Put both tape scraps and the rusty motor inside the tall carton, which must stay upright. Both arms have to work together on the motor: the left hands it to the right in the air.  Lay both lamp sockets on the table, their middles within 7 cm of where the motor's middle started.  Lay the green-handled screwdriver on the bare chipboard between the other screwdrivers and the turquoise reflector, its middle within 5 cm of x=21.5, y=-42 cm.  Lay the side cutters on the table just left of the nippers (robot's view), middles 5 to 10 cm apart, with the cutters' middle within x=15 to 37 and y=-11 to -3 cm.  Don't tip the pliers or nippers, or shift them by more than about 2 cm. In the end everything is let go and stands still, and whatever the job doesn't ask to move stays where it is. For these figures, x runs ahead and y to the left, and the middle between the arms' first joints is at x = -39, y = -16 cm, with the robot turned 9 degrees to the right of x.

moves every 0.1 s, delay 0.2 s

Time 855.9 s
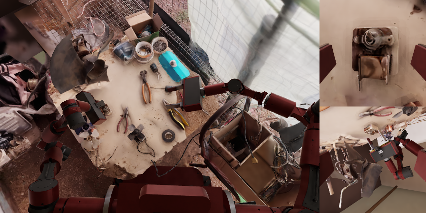C566 R512729360409540499492479403091e648689323 L431768361520593532555516418083e373757311

L500509501499499500460
L500502500499499500460
L500500500500500500460
L500500500500500500460
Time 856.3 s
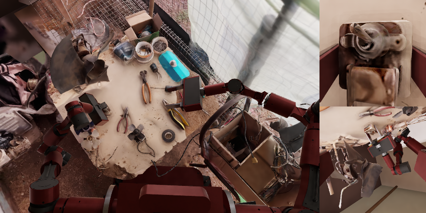C566 R512729360409540499492479403091e648689323 L431772362520593531556515419064e372761308

L500500500500500500460
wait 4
L502487499501501500490
L504473498
L501456495506508504490
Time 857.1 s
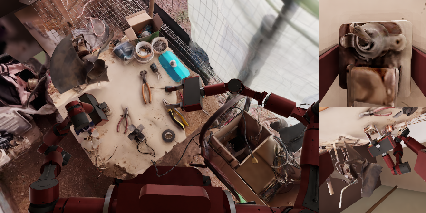C566 R512729360409540499492479403091e648689323 L431772361518594530556515418064e373758310

L498443493511515507490
L498436491513517508490
L499433490514516509490
L510442494508505502490
